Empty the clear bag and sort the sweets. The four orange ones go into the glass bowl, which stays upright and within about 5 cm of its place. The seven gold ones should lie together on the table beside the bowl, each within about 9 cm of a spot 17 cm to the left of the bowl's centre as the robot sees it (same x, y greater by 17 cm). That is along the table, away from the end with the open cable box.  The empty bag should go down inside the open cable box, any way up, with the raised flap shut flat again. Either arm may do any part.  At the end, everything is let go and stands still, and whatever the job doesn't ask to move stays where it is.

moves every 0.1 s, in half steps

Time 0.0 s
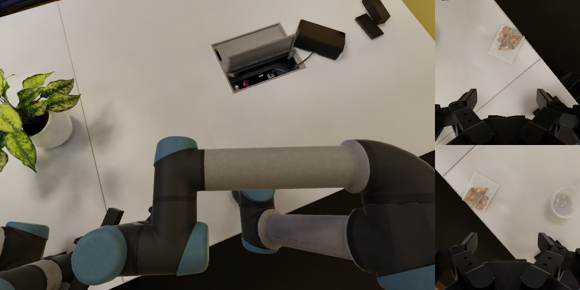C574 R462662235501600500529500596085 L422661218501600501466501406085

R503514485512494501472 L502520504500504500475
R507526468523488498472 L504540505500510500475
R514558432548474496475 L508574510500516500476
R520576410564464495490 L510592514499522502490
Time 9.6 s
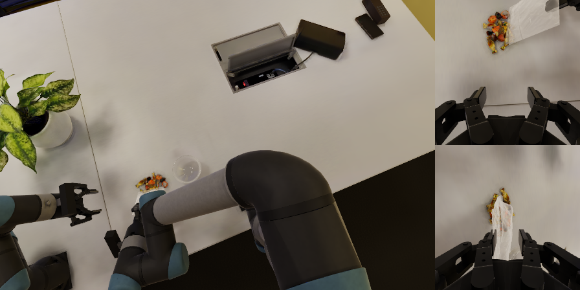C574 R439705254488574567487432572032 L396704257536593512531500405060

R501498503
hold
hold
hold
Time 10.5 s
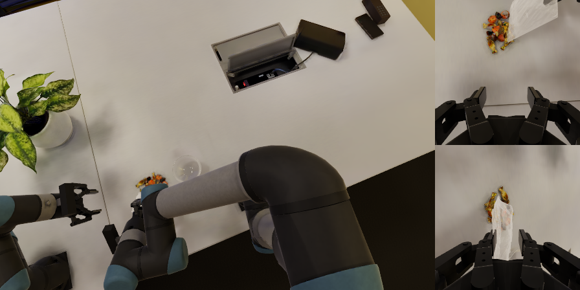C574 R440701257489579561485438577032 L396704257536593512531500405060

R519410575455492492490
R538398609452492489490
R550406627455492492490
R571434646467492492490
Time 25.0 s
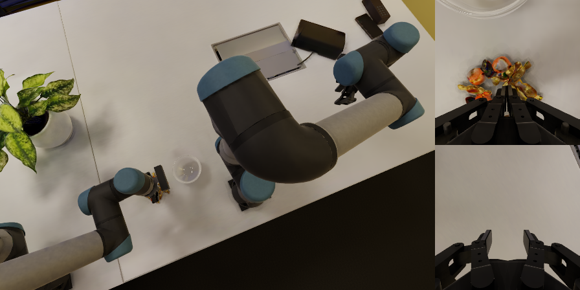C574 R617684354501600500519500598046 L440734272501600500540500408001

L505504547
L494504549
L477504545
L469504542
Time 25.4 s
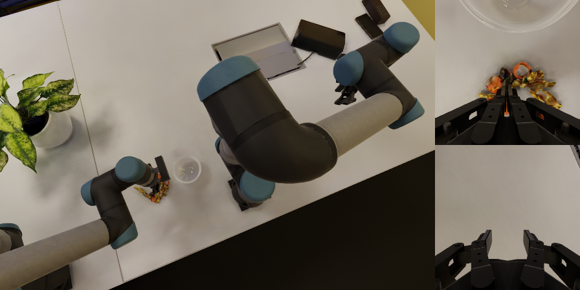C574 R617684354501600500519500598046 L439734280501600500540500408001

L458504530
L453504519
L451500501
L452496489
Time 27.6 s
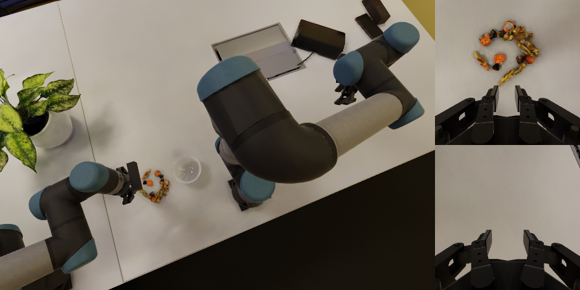C574 R617684354501600500519500598046 L425713271500600499527499404027

L552600542503546499505
L547594538503542499500
L528576523500524500500
L516562513500512500500
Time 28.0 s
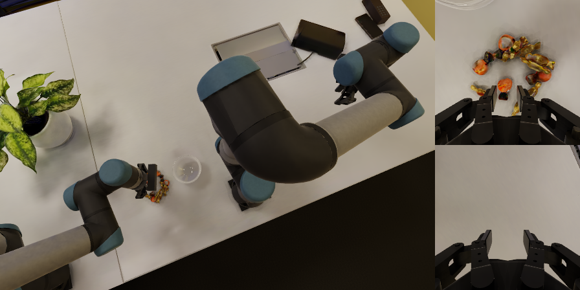C574 R617684354501600500519500598046 L432729277500600500505500400030

L504544505
L502538504
L501522503
L501510503
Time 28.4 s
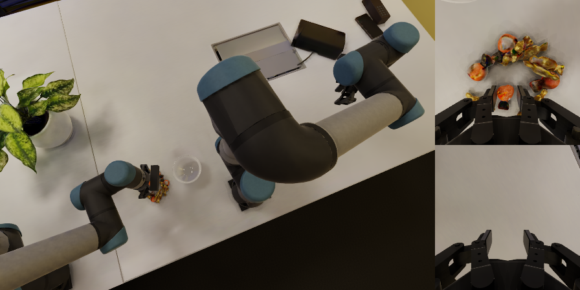C574 R617684354501600500519500598046 L432734277500600500505500400030

L501502503
hold
L500500500500500500470
L500498500500500500470
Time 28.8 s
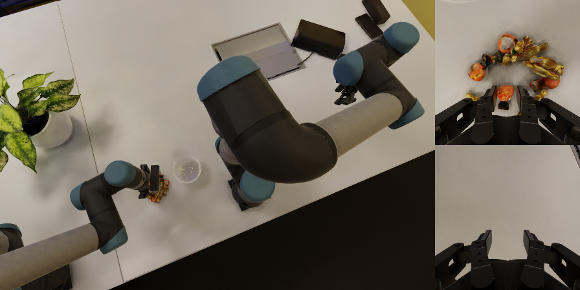C574 R617684354501600500519500598046 L432734277500600500505500400022

L500476500500500500471
L501456503500500500484
L505412503500500500485
L509384504500500500485
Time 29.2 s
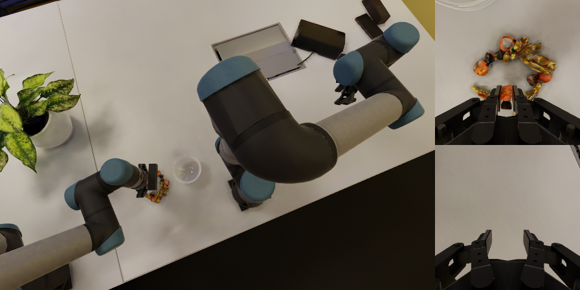C574 R617684354501600500519500598046 L432725277500600500505500400015

L551386517
L591412530
L631458542
L640482543
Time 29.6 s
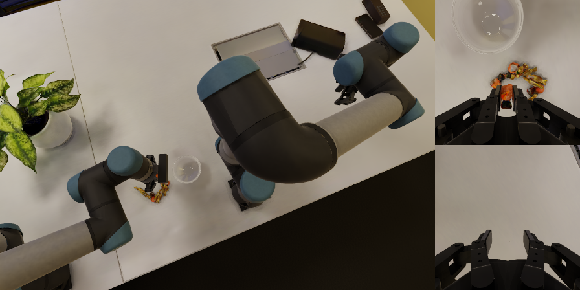C574 R617684354501600500519500598046 L448711282500600500505500400015

L644502543
L642502542
L614528535
L586552526
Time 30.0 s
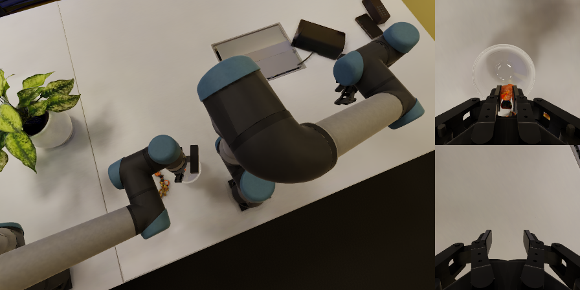C574 R617684354501600500519500598046 L471713290500600500505500400015

L543580512
L521586504
L503574499
L503556499
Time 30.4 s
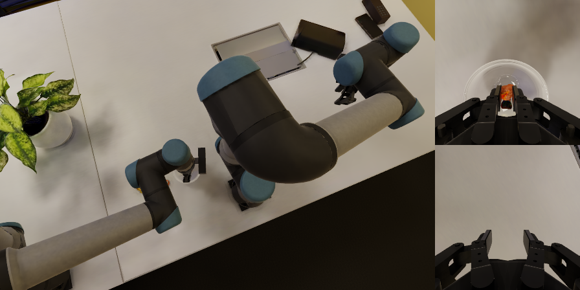C574 R617684354501600500519500598046 L475726291500600500505500400015

L503530499
L503516499
L501504498
hold
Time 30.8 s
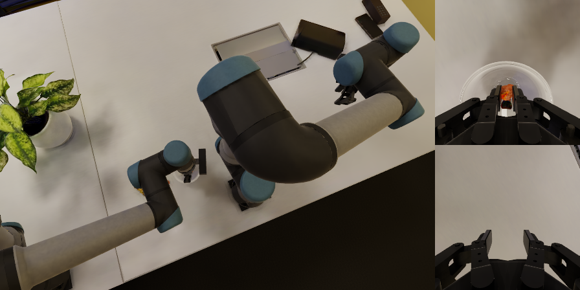C574 R617684354501600500519500598046 L475729291500600500505500400015

hold
hold
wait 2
L500500500500500500515
L500498500500500500515
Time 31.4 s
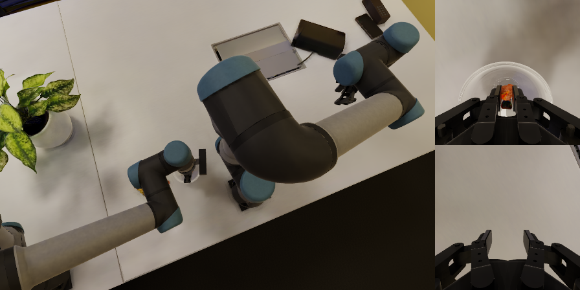C574 R617684354500600500519500598046 L475729291500600500505500400019

L500478500500500500515
L500458500500500500508
L486418500500506500500
L471392500500512500500
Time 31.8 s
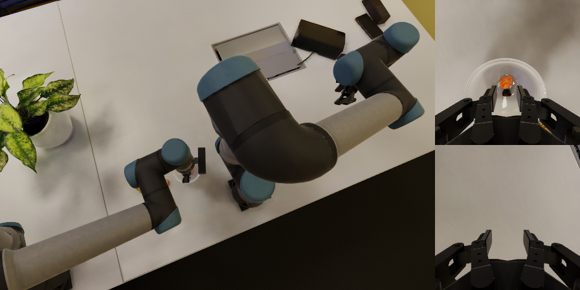C574 R617684354500600500519500598046 L474721290499600500503500400030

L421412500501538498500
L382452500501562498500
L350486501501578498500
L353490500500576500500
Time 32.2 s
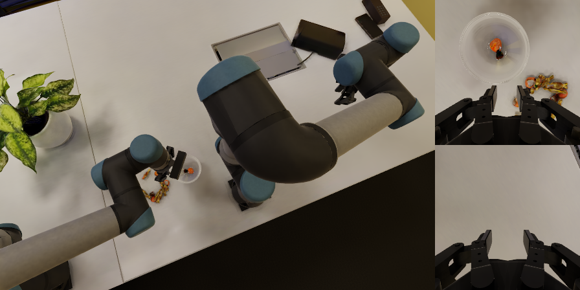C574 R617684354500600500519500598046 L454713290500600500467500406030

L372494501500564500500
L389496500500556500500
L436508503501532498500
L466522504501514498500
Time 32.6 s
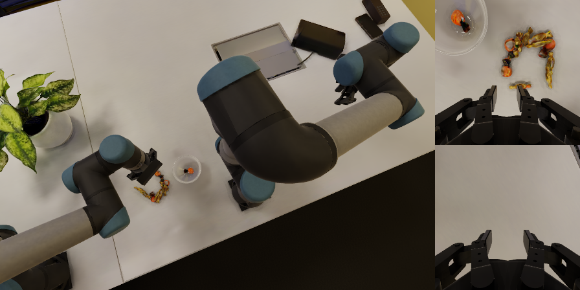C574 R617684354500600500519500598046 L437714290500600500440500420030

L493518503
L494508501
L496498502
L496498502
L498498503
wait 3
L504514498
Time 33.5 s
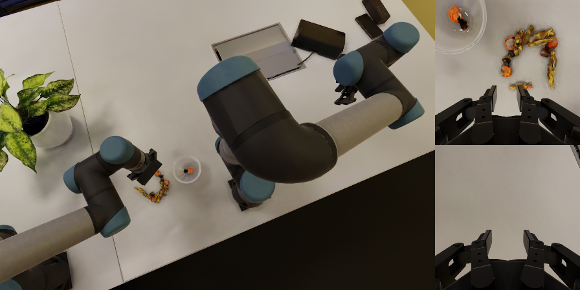C574 R617684354500600500519500598046 L436716290500600500440500420030

L511532495
L517560489
L521576487
L514574490
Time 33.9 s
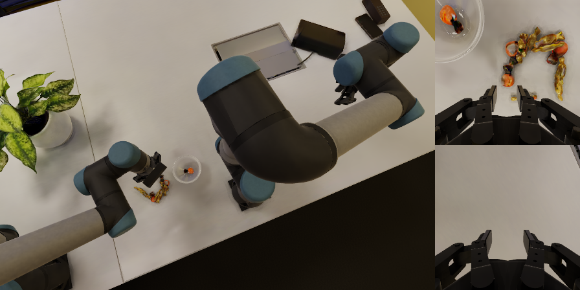C574 R617684354500600500519500598046 L439726289500600501440501420030

L506560494
L501544496
L501538496
L499524497
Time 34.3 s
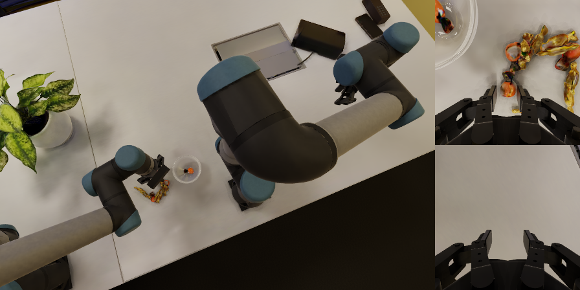C574 R617684354500600500519500598046 L439733289501600501440501420030

L499512497
L499504497
L499504497
L499504497
L499504497
L499504497
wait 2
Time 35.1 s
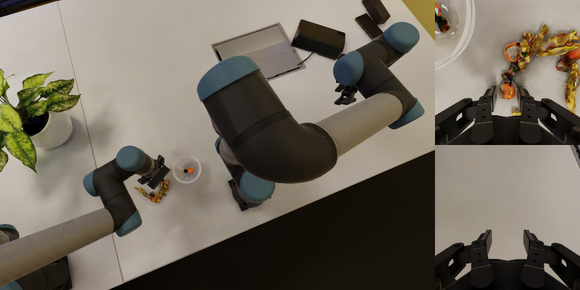C574 R617684354500600500519500598046 L439734288500600500440500420030

hold
hold
L500498500500500500470
L500496500500500500470
L500476500500500500471
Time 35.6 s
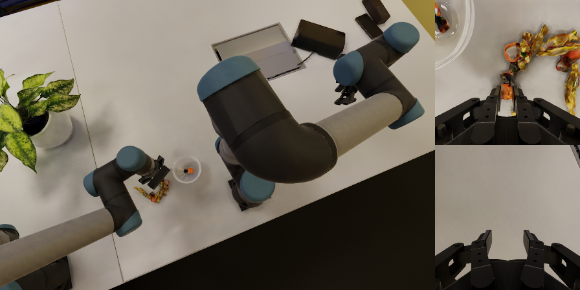C574 R617684354500600500519500598046 L439734288500600500440500420015

L500456500500500500484
L504414501500500500485
L508386503500500500485
L549384506
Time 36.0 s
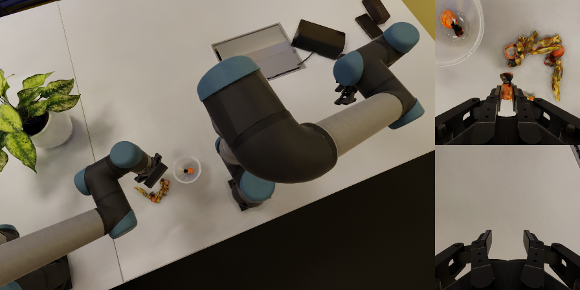C574 R617684354500600500519500598046 L440720288499600500440499420015

L587404510
L626448512
L634476512
L613520511
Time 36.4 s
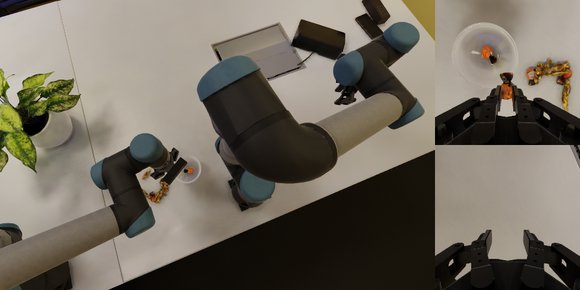C574 R617684354500600500519500598046 L460711290500600500440500420015

L588542508
L544570506
L525578502
L504566501
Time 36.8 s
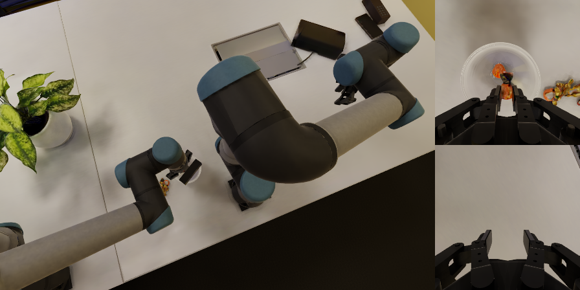C574 R617684354500600500519500598046 L469723291500600500440500420015

L502548501
L500522500
L500510500
hold
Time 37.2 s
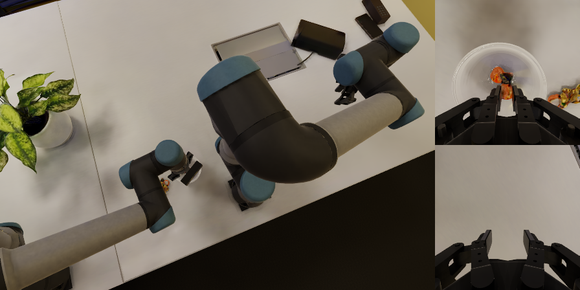C574 R617684354500600500519500598046 L469728291500600500440500420015

hold
hold
L501498503500500500515
L501498503500500500515
L499480502500500500515
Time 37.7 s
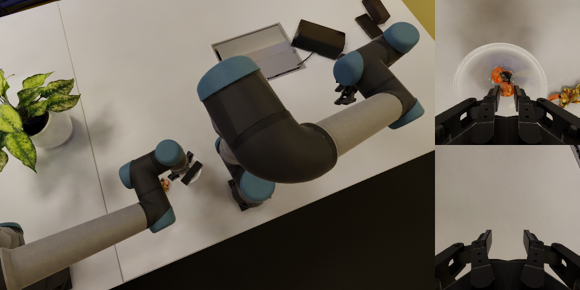C574 R617684354500600500519500598046 L469727291500600500440500420026

L500462500500500500508
L492426494500494500500
L485404490501488498500
L465420474501452498500
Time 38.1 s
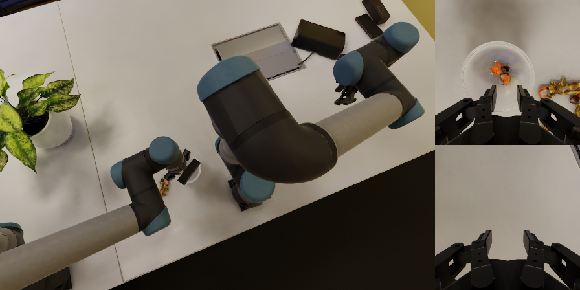C574 R617684354500600500519500598046 L467716290500600500445500416030

L451454462501422498500
L437484451498400499500
L435488449498402499500
L443494455500416500500
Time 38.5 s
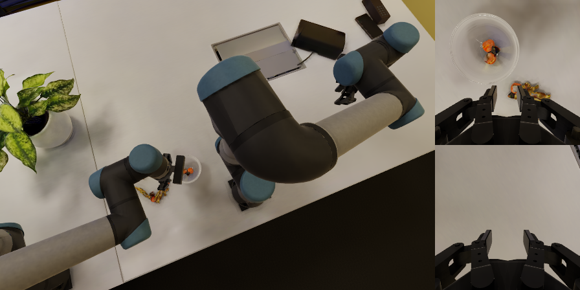C574 R617684354500600500519500598046 L456713282500600499499499400030

L455498463500428500500
L476510479501460498500
L489522491501482498500
L499518497
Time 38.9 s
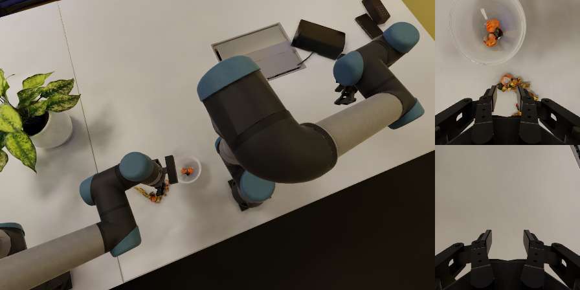C574 R617684354500600500519500598046 L451715278500600500523500403030

L501508498
hold
L503496499
L503496499
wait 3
L503514502
L508530503
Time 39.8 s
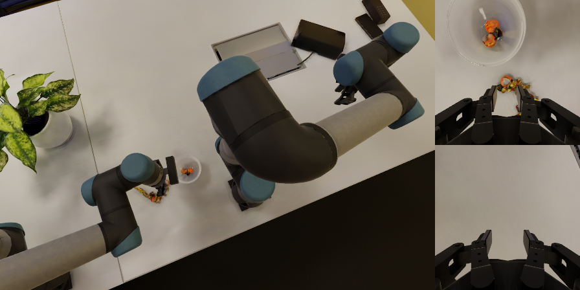C574 R617684354500600500519500598046 L452717278500600500523500403030

L513558506
L516574506
L509576504
L503562502
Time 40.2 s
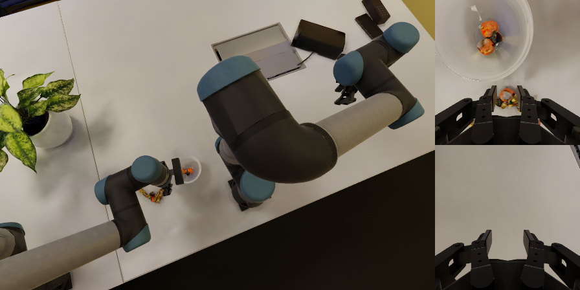C574 R617684354500600500519500598046 L454728279500600500523500403030

L494546498
L491540499
L482526495
L474516495
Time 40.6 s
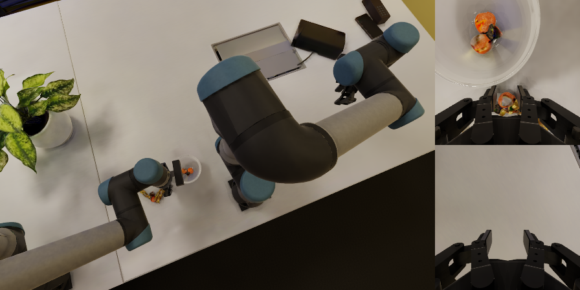C574 R617684354500600500519500598046 L453734278500600500523500403030

L479506496
L488504499
L496502502
L496502502
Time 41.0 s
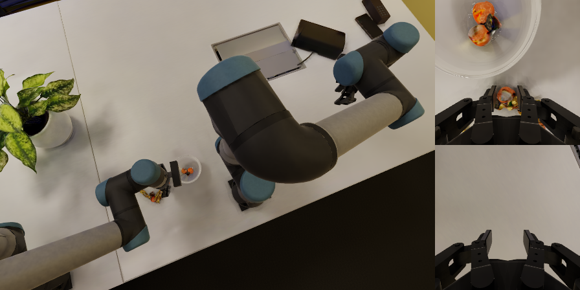C574 R617684354500600500519500598046 L451734278500600500523500403030

L496502502
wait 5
L500498500500502500470
L500496500500502500470
L500478500500500500471
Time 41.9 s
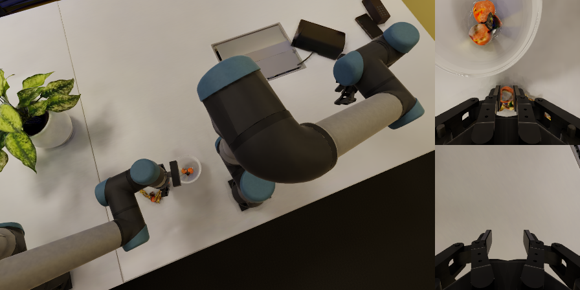C574 R617684354500600500519500598046 L450734278500600500522500403018

L500462500500500500482
L502422501500500500482
L503398502500500500482
L533388519
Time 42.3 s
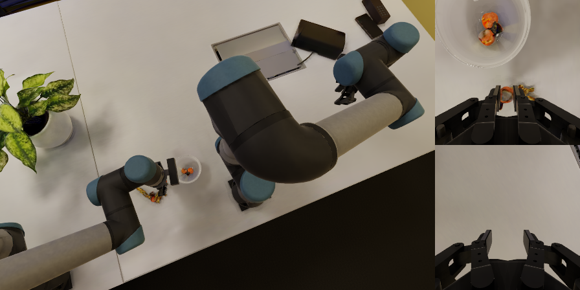C574 R617684354500600500519500598046 L451721278500600500522500403018

L560402536
L596440555
L606474561
L593522552
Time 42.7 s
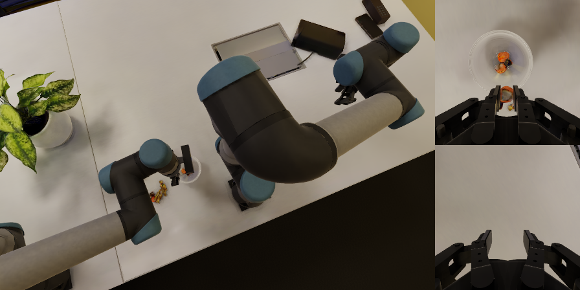C574 R617684354500600500519500598046 L467711287500600500523500403018

L570546539
L535570519
L517576511
L502566501
